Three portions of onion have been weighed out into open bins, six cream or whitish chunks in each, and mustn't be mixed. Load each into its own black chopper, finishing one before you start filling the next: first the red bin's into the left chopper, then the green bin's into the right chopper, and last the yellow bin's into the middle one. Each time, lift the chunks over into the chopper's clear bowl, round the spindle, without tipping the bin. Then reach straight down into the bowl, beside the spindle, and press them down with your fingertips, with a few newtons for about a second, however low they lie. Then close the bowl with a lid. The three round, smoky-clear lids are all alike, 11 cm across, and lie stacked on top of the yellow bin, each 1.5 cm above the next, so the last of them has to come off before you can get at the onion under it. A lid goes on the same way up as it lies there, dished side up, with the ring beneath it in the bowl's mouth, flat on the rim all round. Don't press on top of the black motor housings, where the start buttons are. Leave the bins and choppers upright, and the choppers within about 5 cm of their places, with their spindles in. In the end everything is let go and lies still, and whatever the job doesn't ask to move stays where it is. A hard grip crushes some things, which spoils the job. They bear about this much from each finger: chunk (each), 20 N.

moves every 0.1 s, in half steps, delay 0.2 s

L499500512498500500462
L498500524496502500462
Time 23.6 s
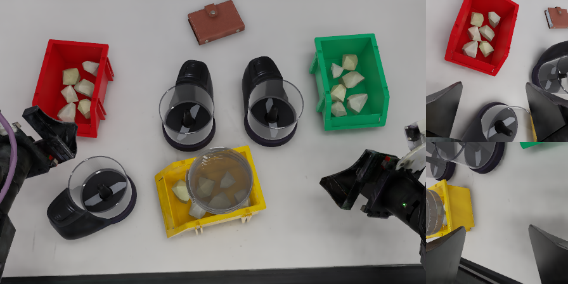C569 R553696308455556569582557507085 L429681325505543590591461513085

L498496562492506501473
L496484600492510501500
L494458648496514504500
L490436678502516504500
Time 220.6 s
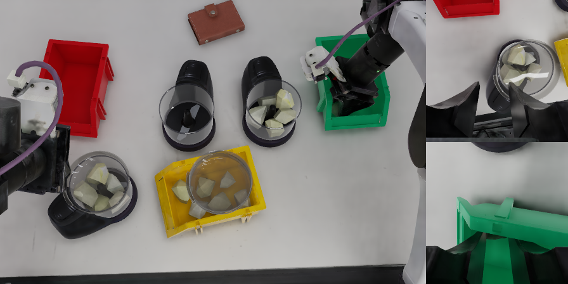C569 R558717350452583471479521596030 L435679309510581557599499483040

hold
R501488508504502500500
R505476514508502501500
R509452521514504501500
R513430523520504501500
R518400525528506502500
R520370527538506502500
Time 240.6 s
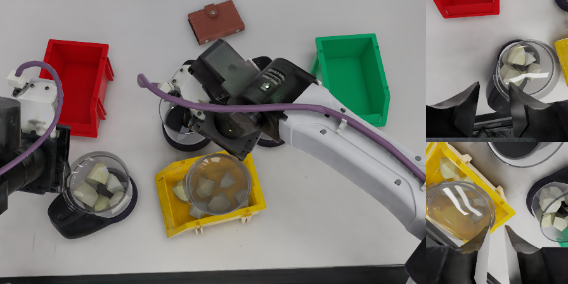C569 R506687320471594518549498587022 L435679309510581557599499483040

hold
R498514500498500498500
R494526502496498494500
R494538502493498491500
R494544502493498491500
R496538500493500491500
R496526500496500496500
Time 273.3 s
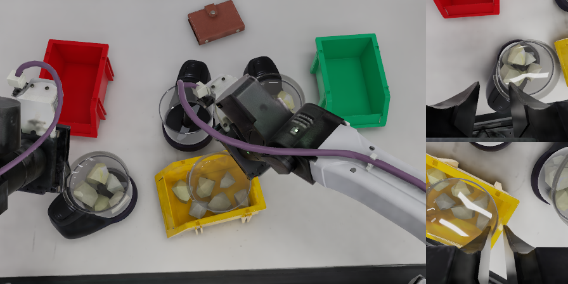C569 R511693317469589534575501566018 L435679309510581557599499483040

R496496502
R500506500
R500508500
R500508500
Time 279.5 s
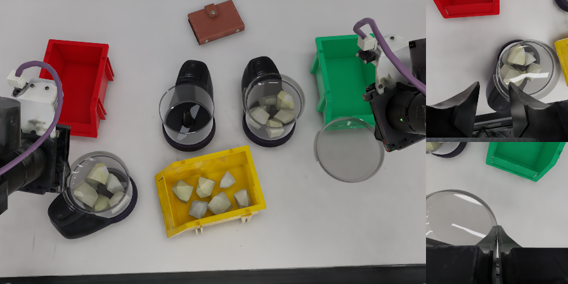C569 R567679323483589543591498541003 L435679309510581557599499483040

R532524474490490503498
R506522476490488503498
R492522475490490503498
R487522477490492505498
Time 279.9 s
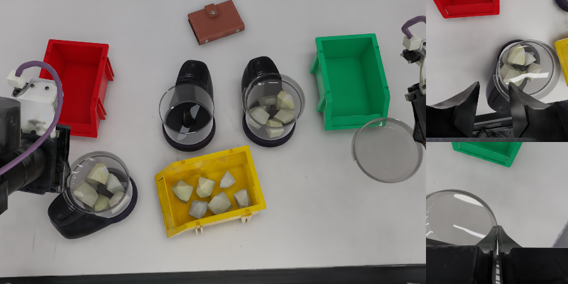C569 R580679323486589543592497538003 L435679309510581557599499483040

R487522477490494505498
R489522477490494505498
R489522477490494503498
R491520479490496503498
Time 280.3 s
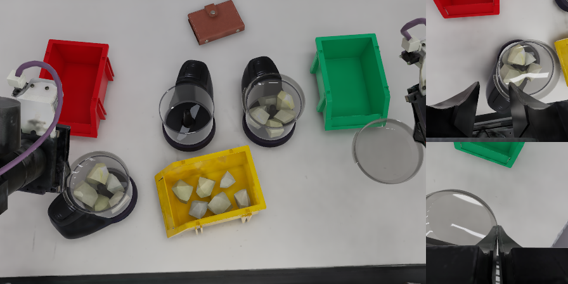C569 R580679323484589543591497541003 L435679309510581557599499483040

R493512486494498502498
R497504492
hold
hold
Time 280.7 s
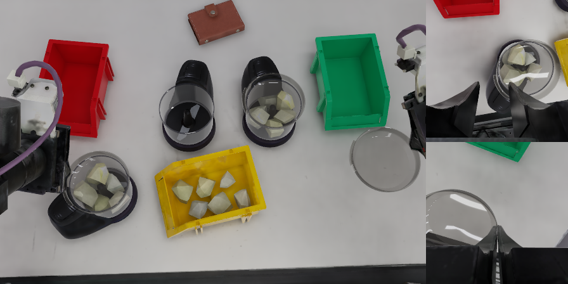C569 R579682320482591538591500542003 L435679309510581557599499483040

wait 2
L518500499502500498506
L536502500504500496506
L584504501509500489500
L622506504513498483500
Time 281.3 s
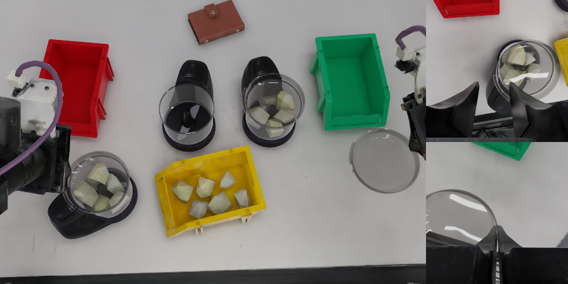C569 R579682320482591538591500542003 L436679309511581557599499483044

L652508508518494477500
L666512513518488475500
L669512521518482467500
L673508525519480461500
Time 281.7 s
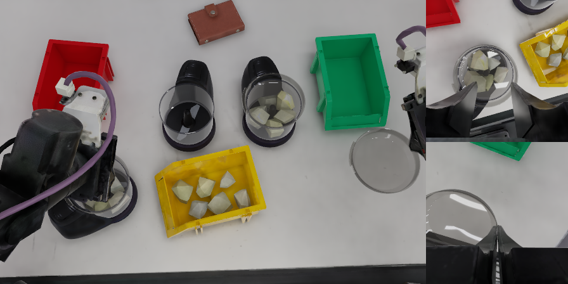C569 R579682320482591538591500542003 L456680307521578559596494474046

L670502529519480453500
L672496529519482449500
L653504528515484457500
L630512529512486465500
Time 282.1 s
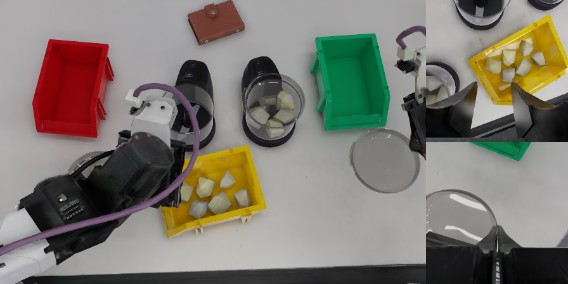C569 R579681320482591538591500542003 L483684307530572563595482474046

L586514530508486476500
L556506528507488484500
L533488524507490488500
L523476520509492489500
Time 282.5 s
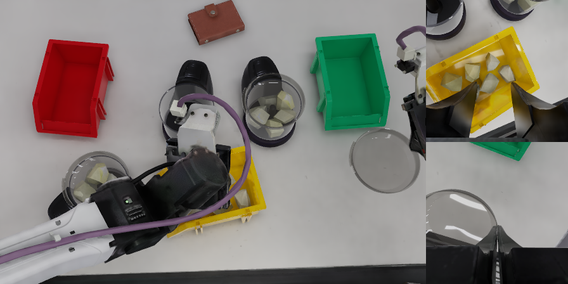C569 R579681320482591538591500542003 L499691309535568564594473477046

L519472515509494491500
L517472513509496491500
L517474513509496493500
L515474511509496493500
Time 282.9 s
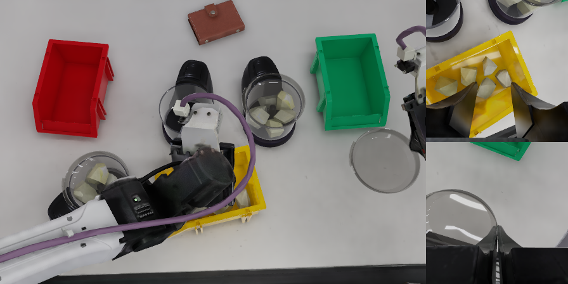C569 R579681320482591538591500542003 L501692310535567565594472479046

L515476509506498494500
L510486507504498496500
L504494504
hold
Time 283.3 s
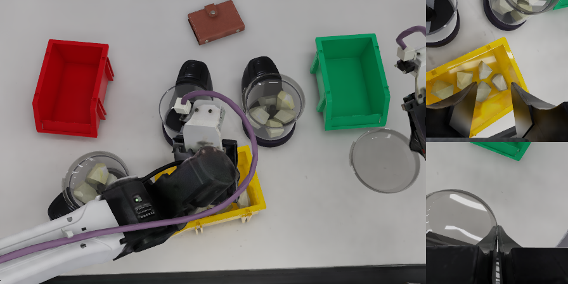C569 R579681320482591538591500542003 L503689311536564568593469479046

L498506498
L498504498
L498504498
hold
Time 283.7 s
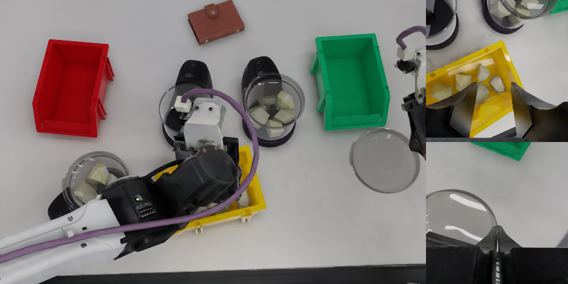C569 R579681320482591538591500542003 L503689312536563569593469480046

L498504498
L498504498
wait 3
L502516502496500504495
L504530504493500508495
L509550509491500513492
L513558513489498515495
L511560513489498515500
L507562510489498515500
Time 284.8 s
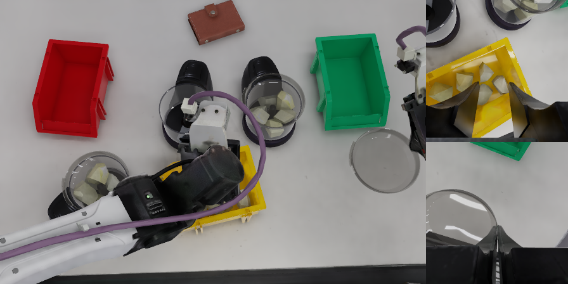C569 R579681320482591538591500542003 L504694312533567566594473481039

L504552506491498513500
L504544506491500509500
L504530506493498508500
L503522508496498506500
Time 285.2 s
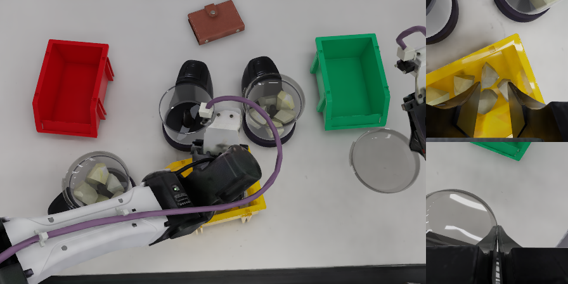C569 R579681320482591538591500542003 L505705313526574562597481482037

L503520508496498504500
L501522508496498504500
L499524508496498506500
L503524510496498504500
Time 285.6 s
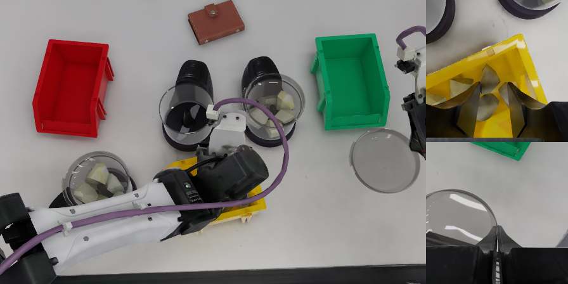C569 R579682320482591538591500542003 L506709313523576561597485482037

L503520512496498504500
L501518510
L501508510
L499502510
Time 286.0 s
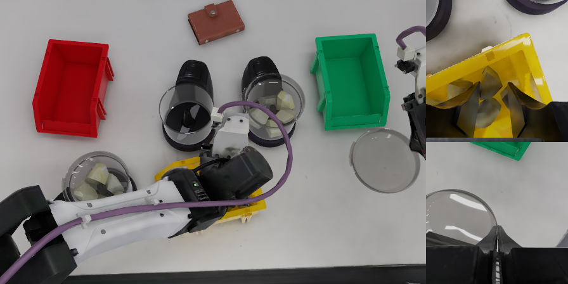C569 R579682320482591538591500542003 L506714313520578559598488482037

L497500510
L497500508
L497500508498498500495
L497500508498498500495
L497500508498498500492
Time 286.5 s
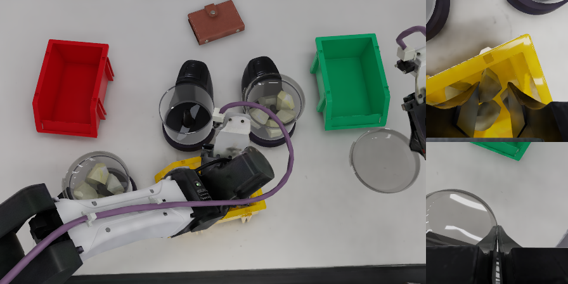C569 R579682320482591538591500542003 L506715313520578559598488482036

L498500506498498500492
L498500502498500500492
L500502498498500502492
L498502496498500502492
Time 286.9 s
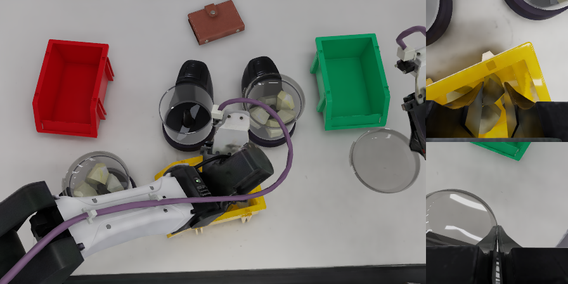C569 R579682320482591538591500542003 L506714315520578559598488484027

L498502498500500502495
L496502496500500502495
L496502498500500502506
L496502496
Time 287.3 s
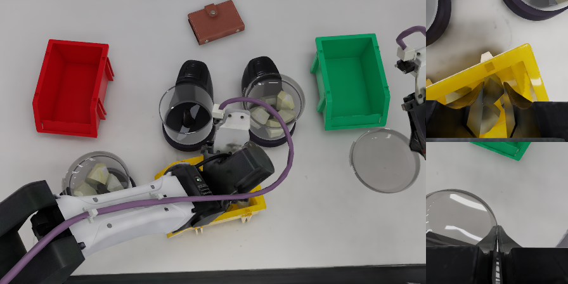C569 R579682320482591538591500542003 L506714315520578559598487484025

L496500498
L498500498
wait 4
L500486496502500496500
L500470494504500494500
L497442492509502487500
L491416489511502481500
L493380490516502475500
L491364489516502473500
L477368515513502489500
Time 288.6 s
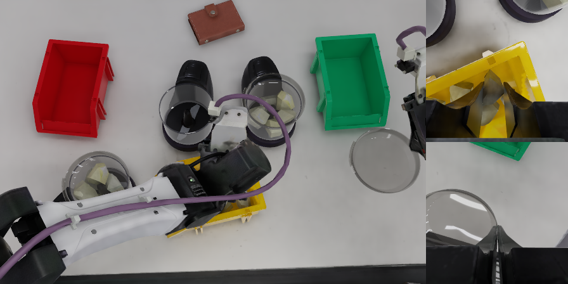C569 R579681320482591538591500542003 L506707315523576561597483483025

L463376540508502505500
L446408587507502522500
L424438625508504533500
L407478636505506542500
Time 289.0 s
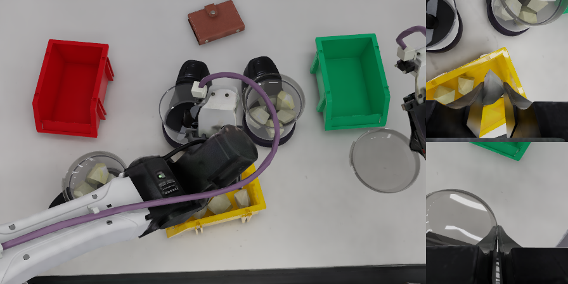C569 R579681320482591539591500542003 L504687317528570566596478482025

L407506630501512550500
L429514606497516546500
L448508591498518538500
L472510556496516526500
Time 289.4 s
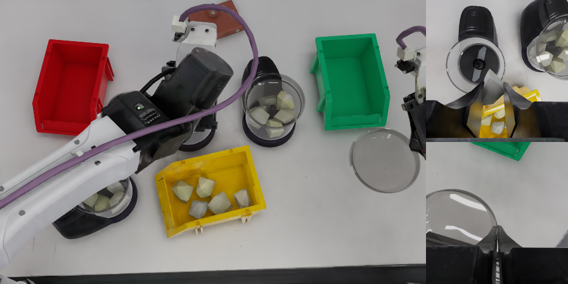C569 R579681320482591539591500542003 L490681339513572568599495486025

L488520531495514518500
L497516512495510510500
L502508506498508504500
L503498508
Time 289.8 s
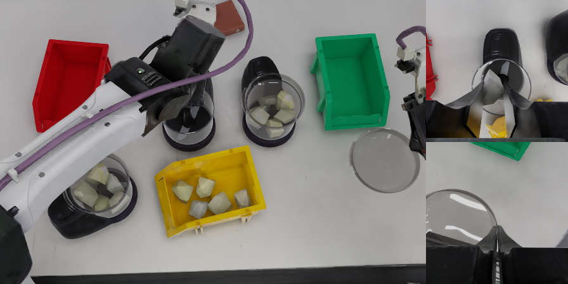C569 R579681320482591539591500542003 L485684347506575566598509481025

L505492510504504496500
L507492512504504496500
L507492512504504496500
L507492512504504496500
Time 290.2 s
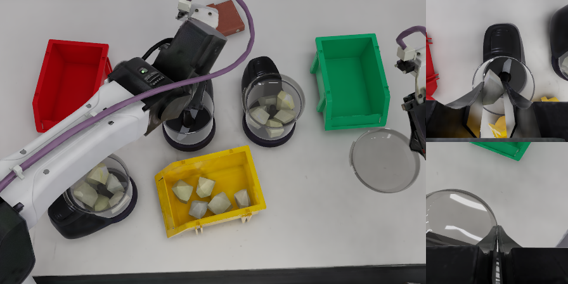C569 R579681320482591539591500542003 L484685347505576564597510480025

L505492512504502496500
L505492510
L505492508
L504494504
